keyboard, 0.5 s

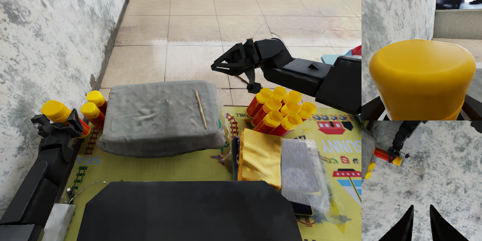R 100 313 356, -95 -1 -32, 15 -90 -40, 23. L -418 493 310, -20 5 98, 98 -1 20, 63. Base. Camera 775, 0 87 49, 100 0 0

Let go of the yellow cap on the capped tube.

R> x1 L> a3 f63 w1 e6 x11
